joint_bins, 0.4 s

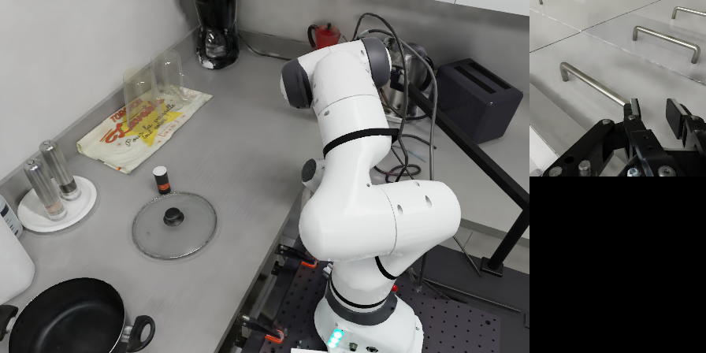R joints -53 63 -19 -113 -89 150 108, 26 -493 -78, -60 -37 -71, 76 0 -65, 32. Camera -7 456 984, 29 -64 -71, -91 -41 0

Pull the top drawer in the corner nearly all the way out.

130 131 127 130 127 126 131 93
